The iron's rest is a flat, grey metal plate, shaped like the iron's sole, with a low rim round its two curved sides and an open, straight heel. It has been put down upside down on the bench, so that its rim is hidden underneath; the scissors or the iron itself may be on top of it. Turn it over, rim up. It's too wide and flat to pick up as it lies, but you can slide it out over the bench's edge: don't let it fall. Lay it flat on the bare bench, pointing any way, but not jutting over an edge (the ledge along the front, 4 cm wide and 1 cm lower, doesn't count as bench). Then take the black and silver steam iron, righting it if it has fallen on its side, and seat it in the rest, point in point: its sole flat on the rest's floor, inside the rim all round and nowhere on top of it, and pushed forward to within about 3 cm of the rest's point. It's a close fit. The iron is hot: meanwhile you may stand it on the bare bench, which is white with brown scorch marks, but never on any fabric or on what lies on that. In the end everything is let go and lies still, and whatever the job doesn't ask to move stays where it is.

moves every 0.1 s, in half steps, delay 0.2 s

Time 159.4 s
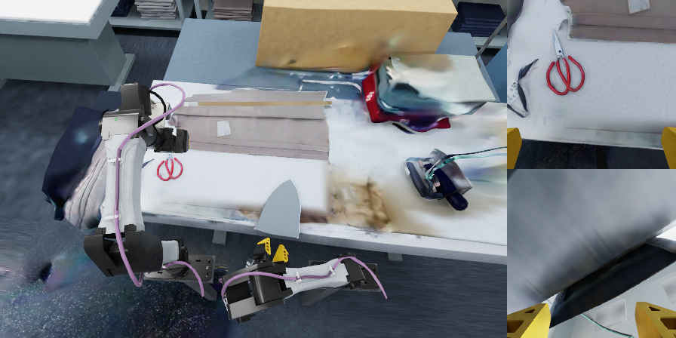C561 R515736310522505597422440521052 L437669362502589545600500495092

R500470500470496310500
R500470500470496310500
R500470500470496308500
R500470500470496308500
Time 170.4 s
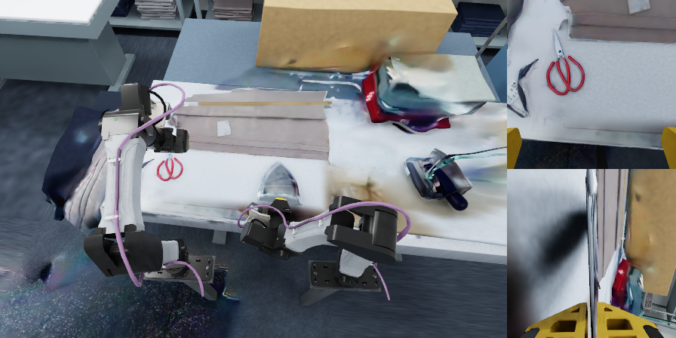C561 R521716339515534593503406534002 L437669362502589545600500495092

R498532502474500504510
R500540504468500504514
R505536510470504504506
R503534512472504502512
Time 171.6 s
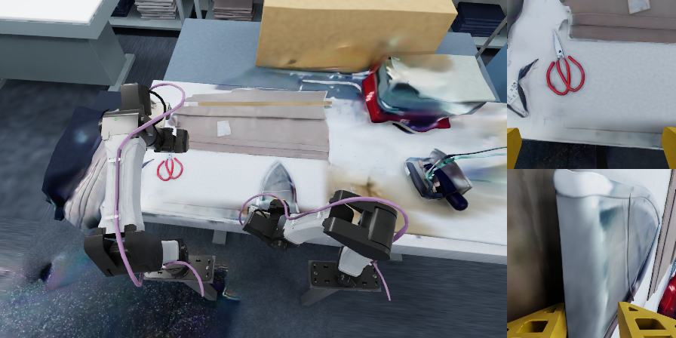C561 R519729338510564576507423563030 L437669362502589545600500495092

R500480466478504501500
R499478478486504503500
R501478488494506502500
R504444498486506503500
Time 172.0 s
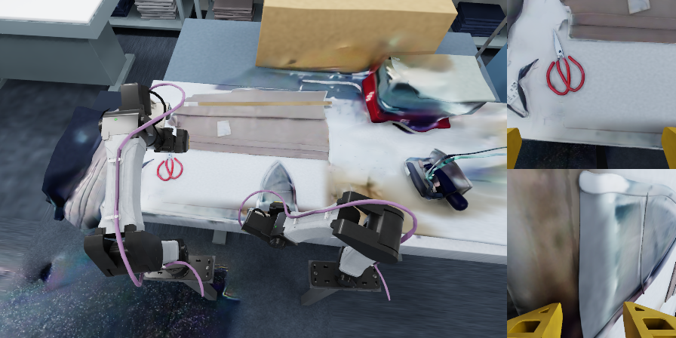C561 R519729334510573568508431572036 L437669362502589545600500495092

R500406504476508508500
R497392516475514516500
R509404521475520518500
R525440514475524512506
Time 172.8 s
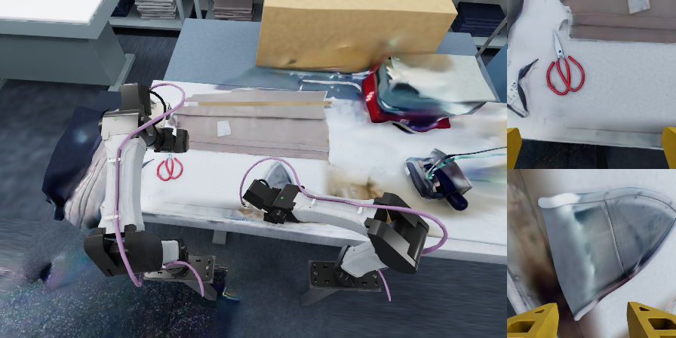C561 R518714336504588548529453584042 L437669362502589545600500495092

R506450532490542531500
R506450532492544533505
R506450534492544533500
R508452532490544533506
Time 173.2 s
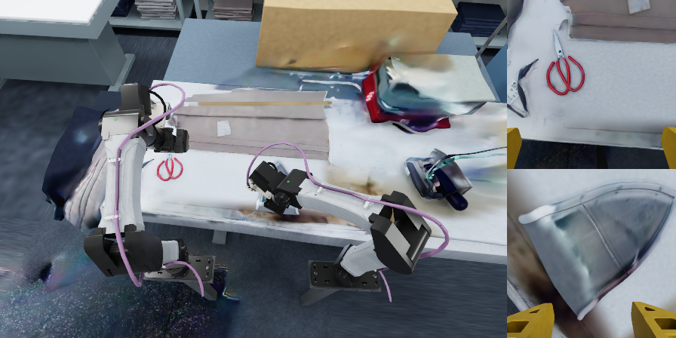C561 R519710341500592540550465579048 L437669362502589545600500495092

R506452534490544533500
R504452534490544533505
R504456534490544531500
R504458534488546531505
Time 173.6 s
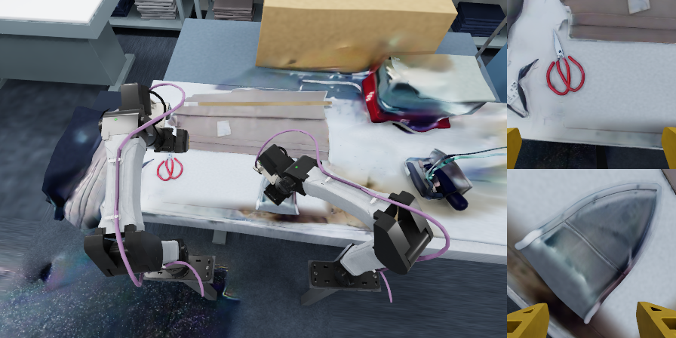C561 R520705346493593536570479568054 L437669362502589545600500495092

R504462534486546531500
R504472524489534521500
R503480512493520512500
R504488504496512504500
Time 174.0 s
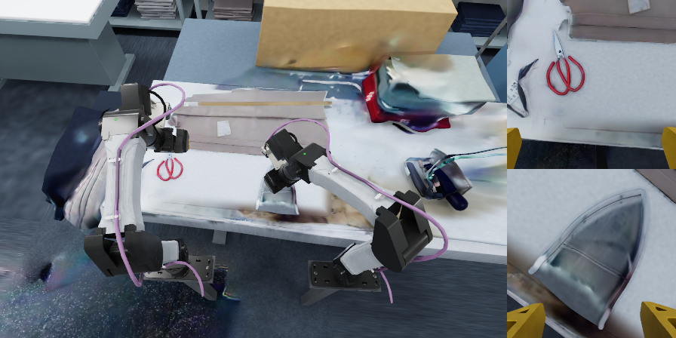C561 R520700351485593533584494554059 L437669362502589545600500495092

R506488504498508500500
R508488507500508500500
R508488507502506498500
R506488508502506500500
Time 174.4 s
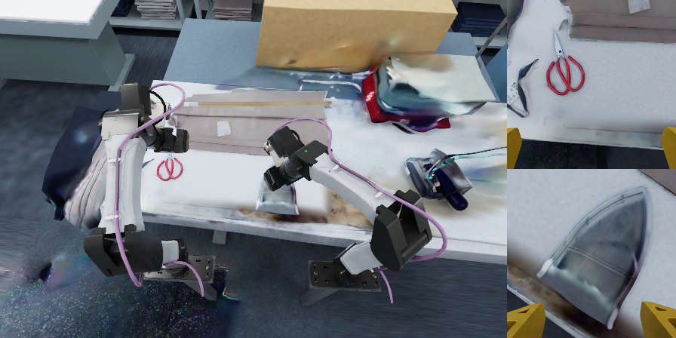C561 R519700351482593531587500549059 L437669362502589545600500495092

R504492508
R506496506
R504498504
hold
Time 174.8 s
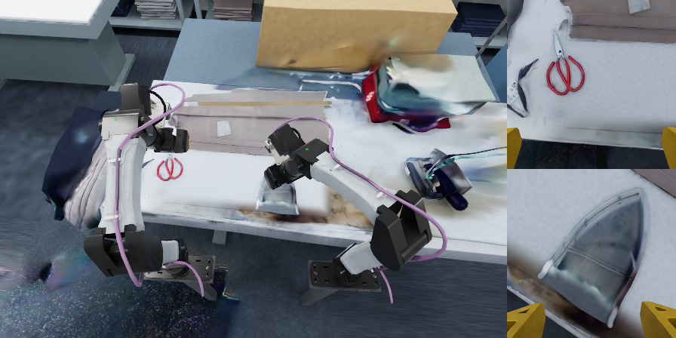C561 R520698352483593532588501547059 L437669362502589545600500495092

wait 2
R530498504501502490500
R563498506501506482500
R589496508500508476500
R568494504503502480500
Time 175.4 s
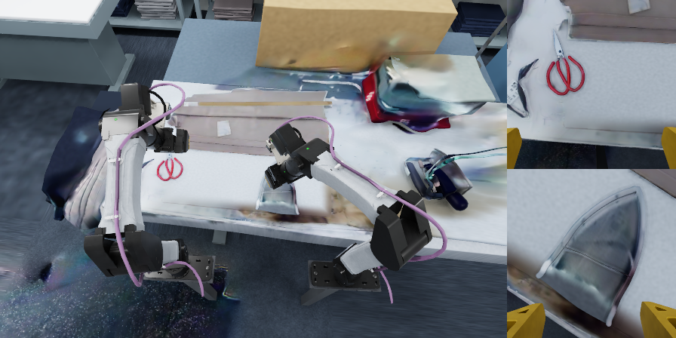C561 R522698352484594531589500545059 L437669362502589545600500495092

R570492500503498478500
R576488499505498478500
R596486502504500474500
R604486499504502472500
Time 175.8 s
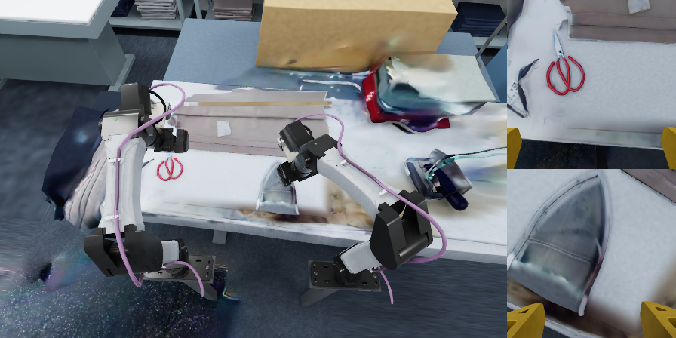C561 R532699354495595530591492540059 L437669362502589545600500495092

R604490495502500468500
R604496493500498468500
R573498489498496474500
R573500487496496474495
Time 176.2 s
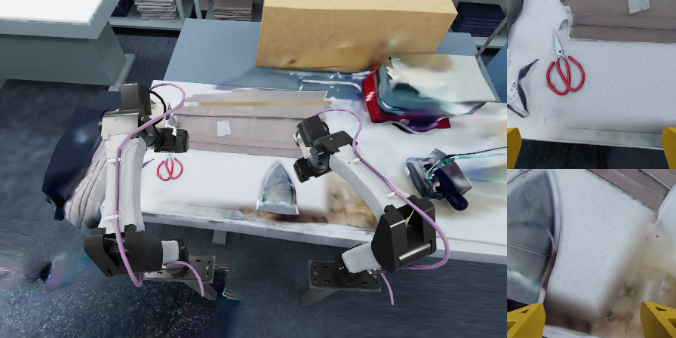C561 R547697356507595532592481535059 L437669362502589545600500495092

R579502487496498472495
R597500488496500470500
R606500489496502468500
R603502487496500466500
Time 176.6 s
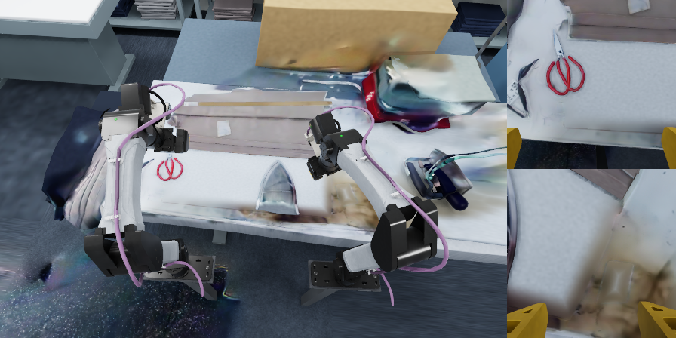C561 R558696358518593531590472532055 L437669362502589545600500495092

R601504486496498466500
R602502490496498466500
R600498496498500466500
R598494504502500466500
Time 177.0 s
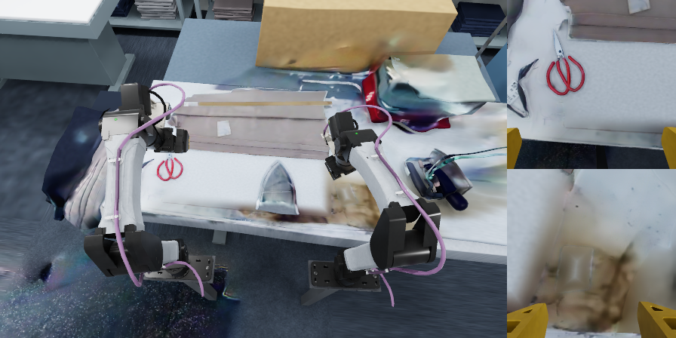C561 R574696357531591527587461529055 L437669362502589545600500495092

R568498502500496474500
R568502502500496474495
R576502503500498472495
R592504504498502470500
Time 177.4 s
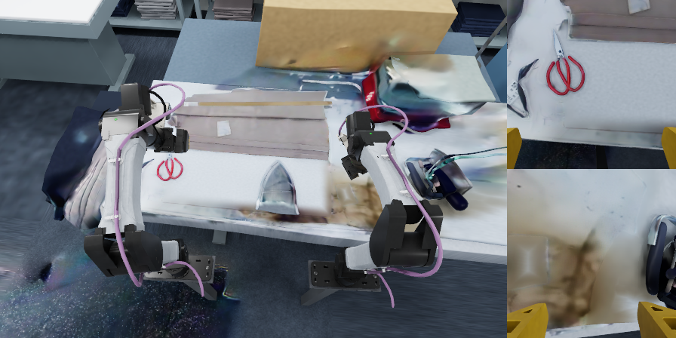C561 R586695358542587526584452526055 L437669362502589545600500495092

R568504504498500476500
R569506508498498474500
R573508507496498472500
R593510506496502468500
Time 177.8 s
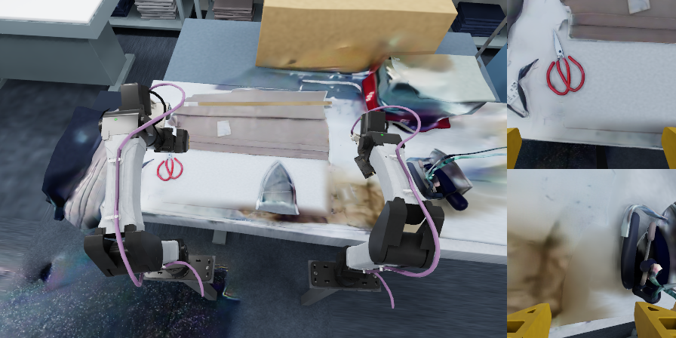C561 R598694358551582525579444523051 L437669362502589545600500495092

R599516508496504468500
R597520512496502468500
R581520511496500472500
R575530513498500474500
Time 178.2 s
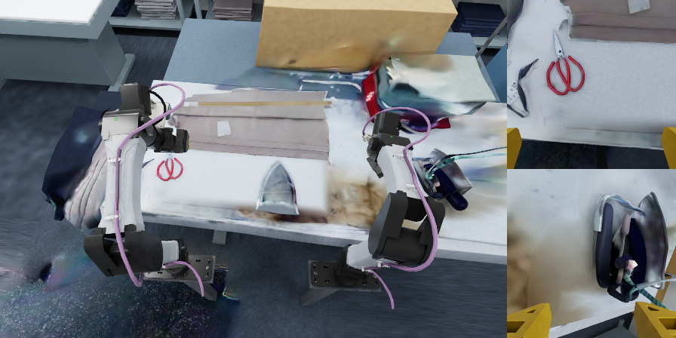C561 R611695359562576522573435522051 L437669362502589545600500495092

R573540515498500476500
R555536513499498482500
R545544511499498486500
R535544512501496488500
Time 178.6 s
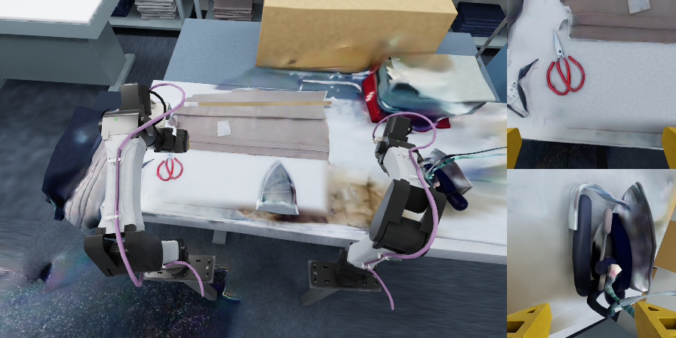C561 R623700361568570519567429521051 L437669362502589545600500495092

R533550510501498490500
R522540505501498492500
R516534505501498492500
R514528505504496494500
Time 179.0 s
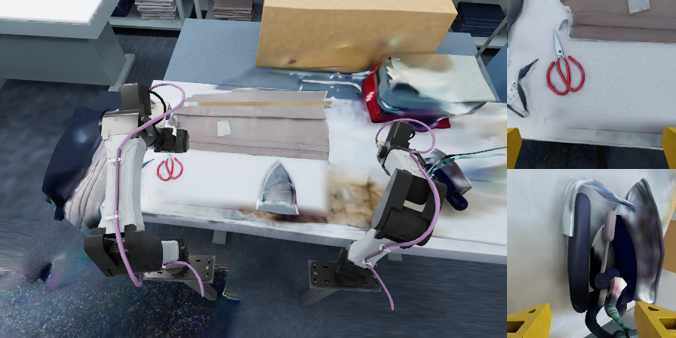C561 R628706362570569519565427522051 L437669362502589545600500495092

R514534503502496494500
R514536499
R510534501
R508530501
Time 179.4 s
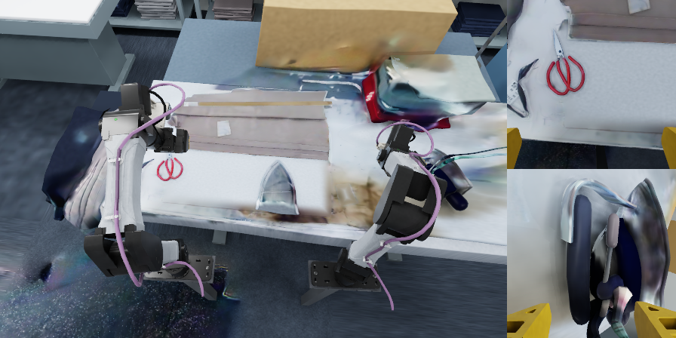C561 R630710363572567519564426521051 L437669362502589545600500495092

R506530502
R504530500
R502528500
R500524498
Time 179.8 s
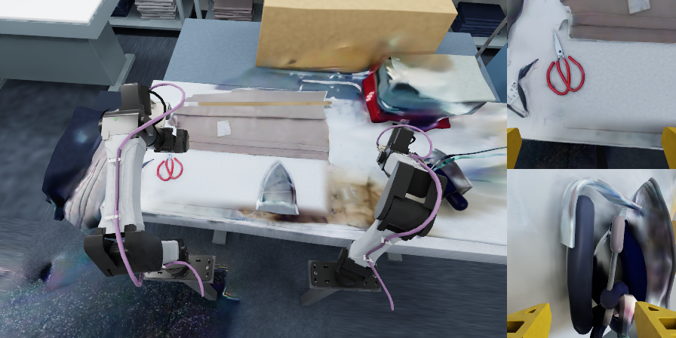C561 R632713363572566519563425521051 L437669362502589545600500495092

R500518496
R498518496
R498518496
R496518496
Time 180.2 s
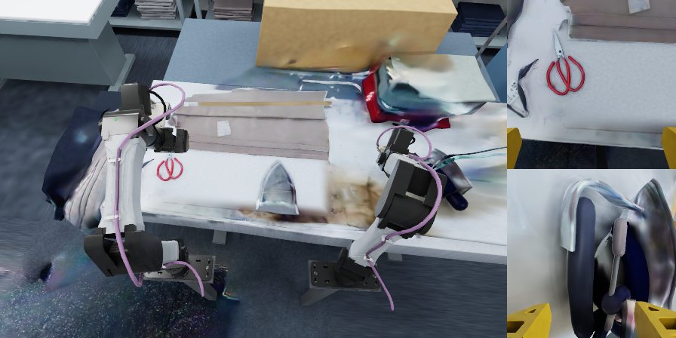C561 R633713364573566519563425521051 L437669362502589545600500495092

R496516496
R498508500
hold
hold
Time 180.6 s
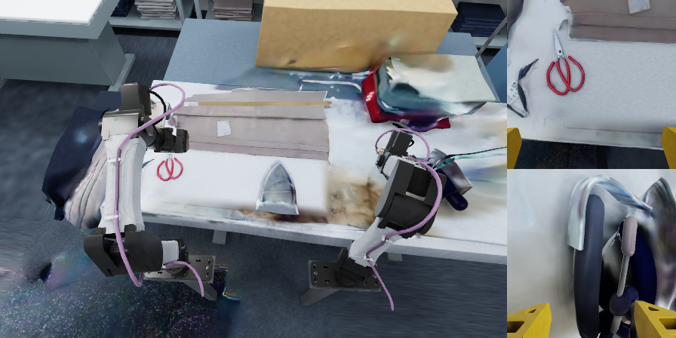C561 R632716363572566519563425522051 L437669362502589545600500495092

hold
hold
hold
R512514499500498500492
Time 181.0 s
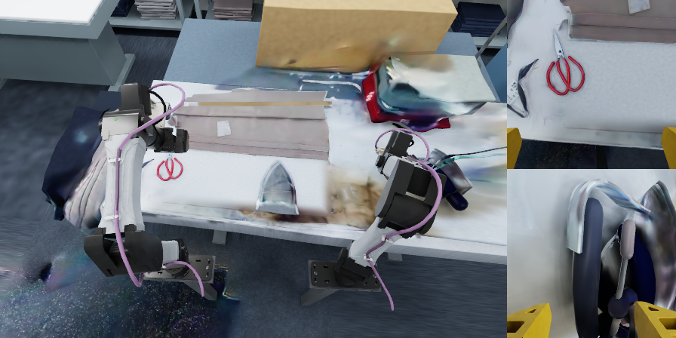C561 R632716363572566521562425522051 L437669362502589545600500495092

R524528498500496500492
R534538500498494500492
R534538506500492500500
R531526516504490500500
R525518520506492498500
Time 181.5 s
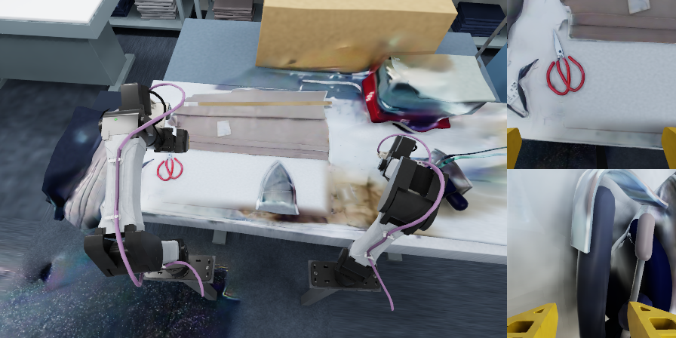C561 R636721362572567520563426524041 L437669362502589545600500495092

R521512521506494498500
R521510521504496498500
R521506519
R523502519
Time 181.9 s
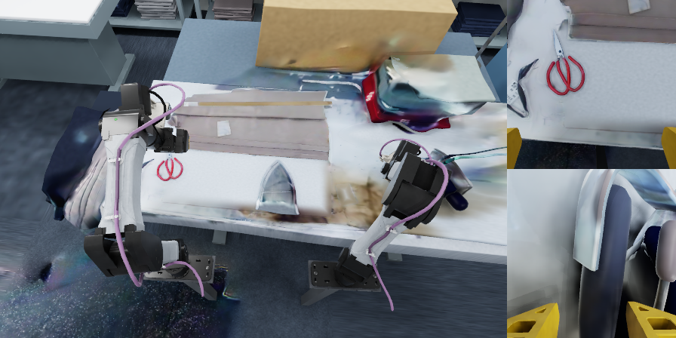C561 R640725362571567522563426525040 L437669362502589545600500495092

R521500517
R521504517502498500494
R519508515500498500494
R519510513500498502494
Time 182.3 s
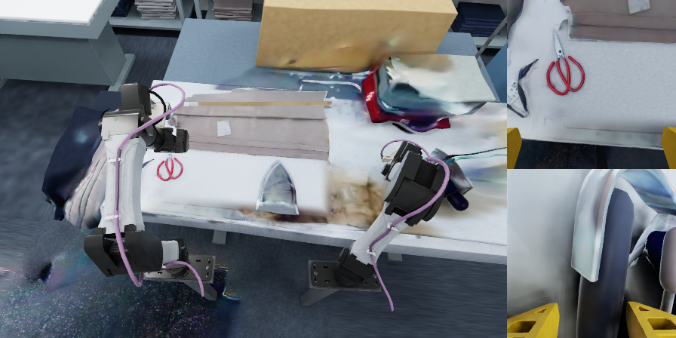C561 R642727364572566523561425525039 L437669362502589545600500495092

R517514511
R510514507
R506512506
R504512506496498504466
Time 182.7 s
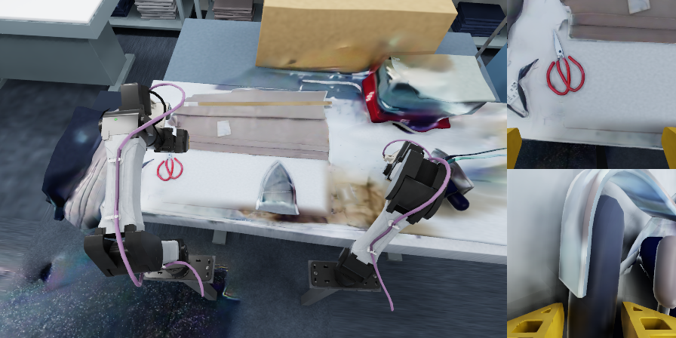C561 R644727365573565524560424524034 L437669362502589545600500495092

R504512506496498504466
R504512506496498504467
R504512506
R502512504
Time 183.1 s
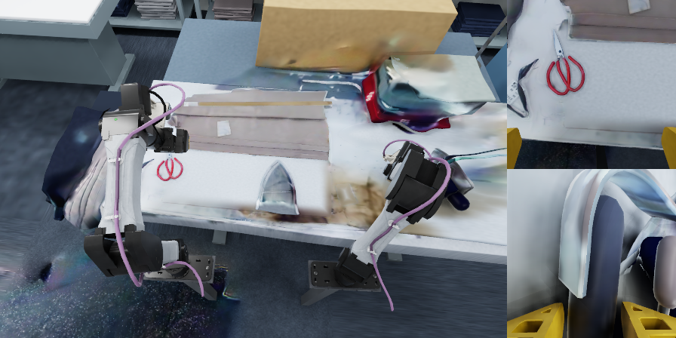C561 R645727365573564524560423523033 L437669362502589545600500495092

R500512502496498504490
R498510502496498504490
R494510500496498504490
R494512500496498506490
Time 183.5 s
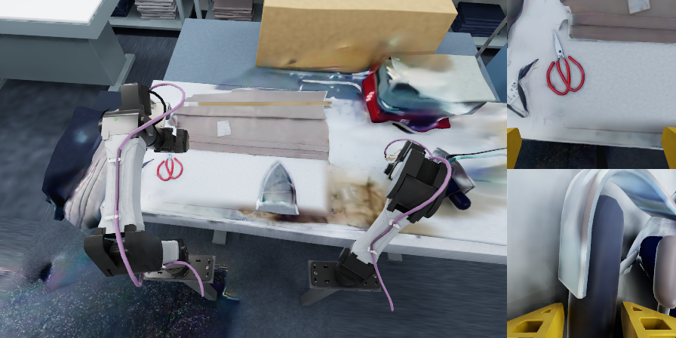C561 R646727366573564524560423523033 L437669362502589545600500495092

R494512498496498506490
R492512499496498506490
R492512499496498506490
R492512499496498506490
R492510499496498504490
R492512499496498504490
R492512499496498504490
R492510499496498504490
R492510499496498504490
R494508498496498504490
R496506498496498504490
R498504498496498504514
R500502498496498504505
hold
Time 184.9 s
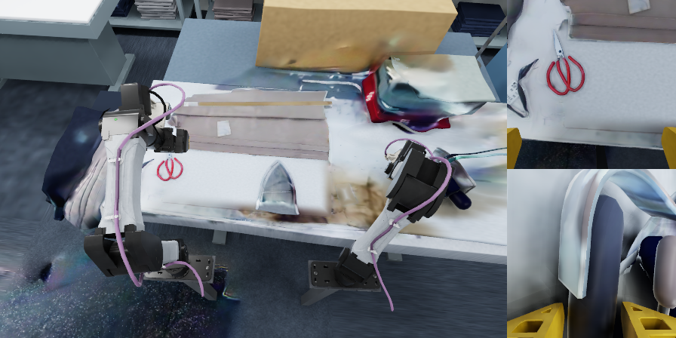C561 R646727366573564523560423523033 L437669362502589545600500495092

R500500500500500500500
R500500500
hold
hold
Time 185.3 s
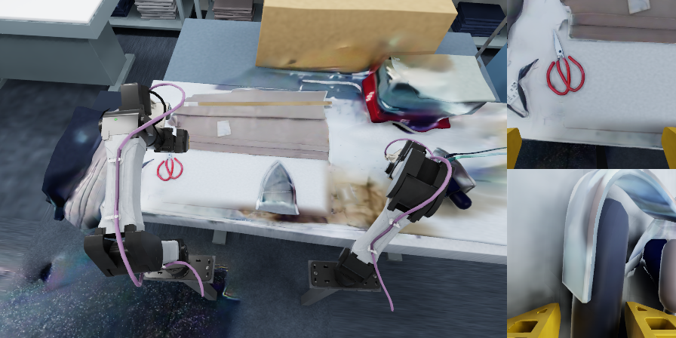C561 R646728366572565524561424524038 L437669362502589545600500495092

hold
R500498500
R502498500498500500500
R502498500498500500462
R502498500498500500462
R498500498496500502468
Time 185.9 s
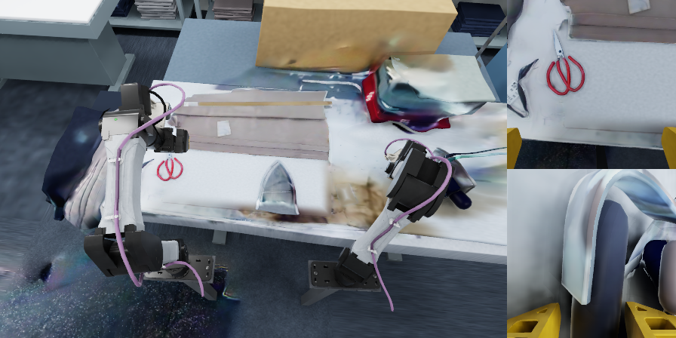C561 R646728366572565524561424524035 L437669362502589545600500495092

R498500498496500502468
R498500498496500502467
R500492498497500508490
R502486500499502512490
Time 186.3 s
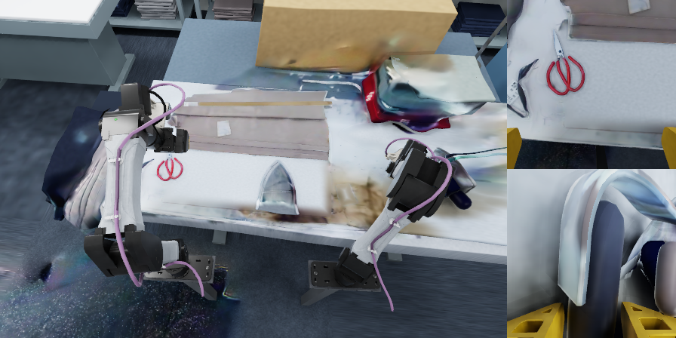C561 R647728367572565524561424524033 L437669362502589545600500495092

R504480500499502518490
R504474500501502522490
R504470498502504524490
R502466498504504524490
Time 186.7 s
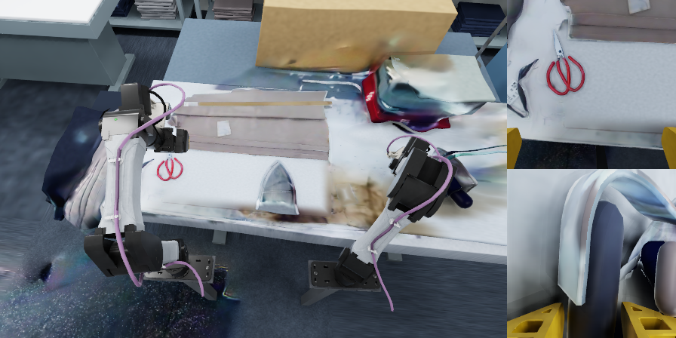C561 R647727367569569522564428526033 L437669362502589545600500495092

R498472496503504518490
R494478494505502512490
R494482492504502508490
R494482494504502506490
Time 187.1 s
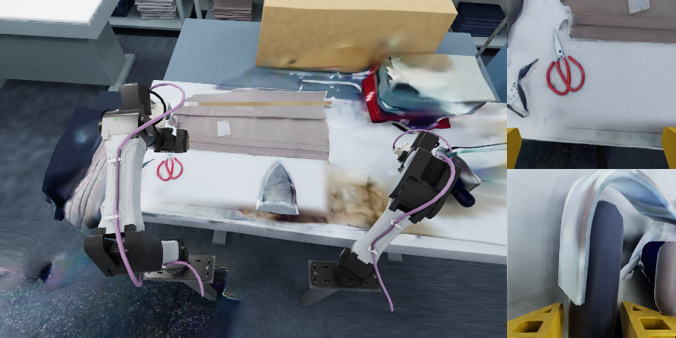C561 R649724368563575521571434525033 L437669362502589545600500495092

R494482494504502506490
R494482494504502506490
R494484494504502506490
R494486494
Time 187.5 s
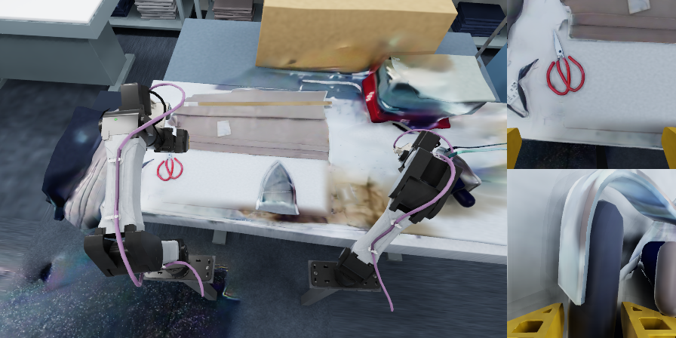C561 R649724368562576521571434525033 L437669362502589545600500495092

R494488494
R494490496
R494490498
R498492500
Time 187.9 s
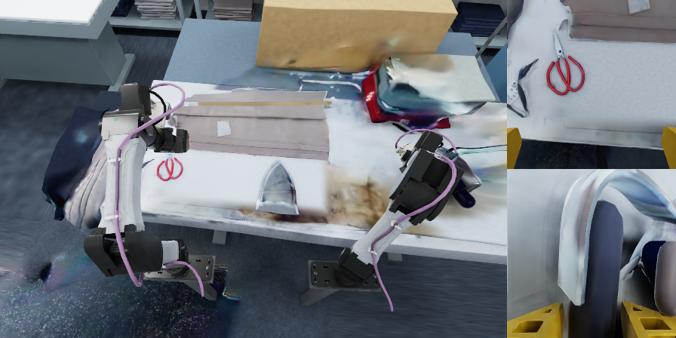C561 R649723367560577522573436524033 L437669362502589545600500495092

R502492502
R504492502
R504492504
R504492504
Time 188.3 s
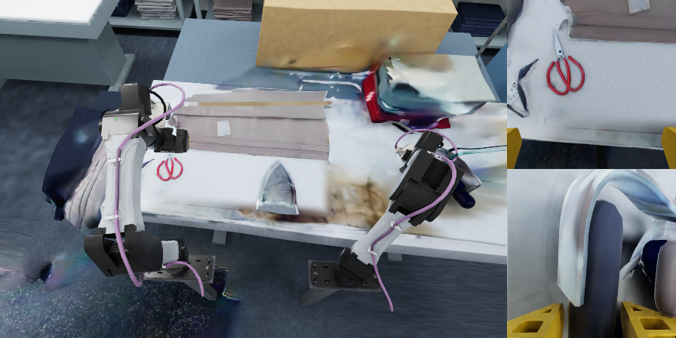C561 R648723366559578521574437525033 L437669362502589545600500495092

R504492504
R502494504
R502494504
R502494504
R502496502
R502496502
R502496502
R502496502
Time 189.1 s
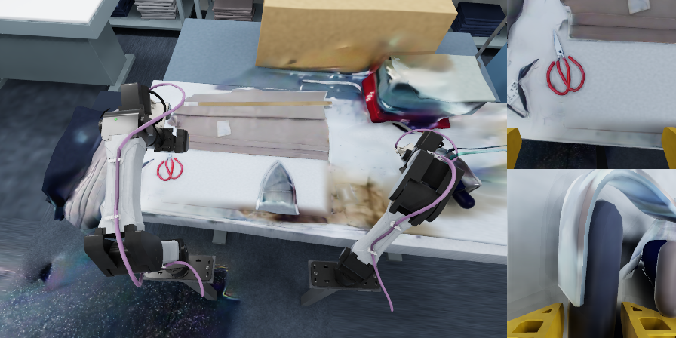C561 R648723366559578521574437524033 L437669362502589545600500495092

R502496502
R502496502
R502496502
R502496502
R502496502
R502496502
R486490499500502504490
R468484496501506512490
R454476495501508518490
R446472495501508522490
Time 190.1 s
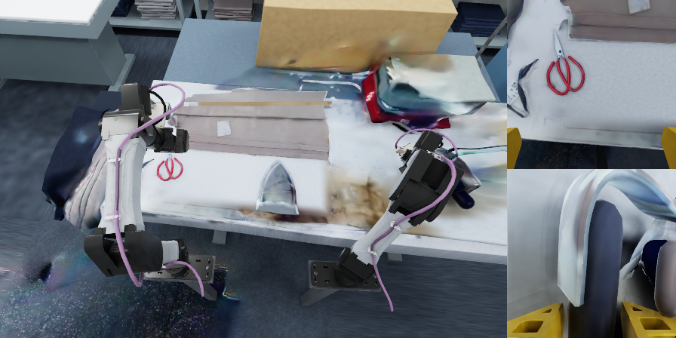C561 R647723366559578521575438523033 L437669362502589545600500495092

R444470498504510524490
R446466501506510524490
R448464503508510526490
R446462505510508525490
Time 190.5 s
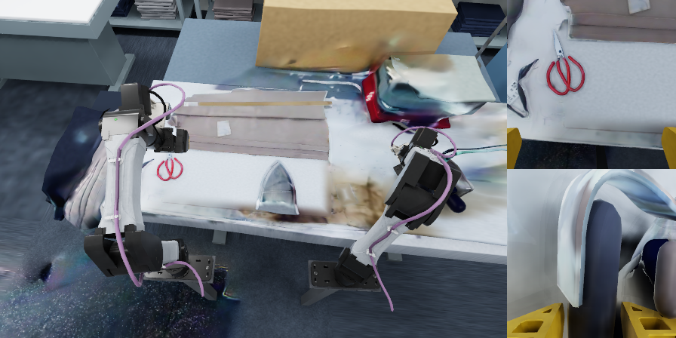C561 R640721364553583517581444520033 L437669362502589545600500495092

R446460507510508527490
R446460507510508529490
R448458509510508533490
R452456509512506535490
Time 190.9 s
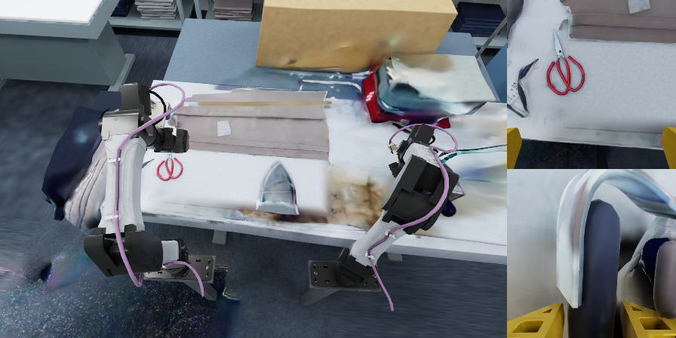C561 R631718361544589514588454514033 L437669362502589545600500495092

R460456509512504537490
R468456506512502537490
R480458507513502539490
R491458509513500539490
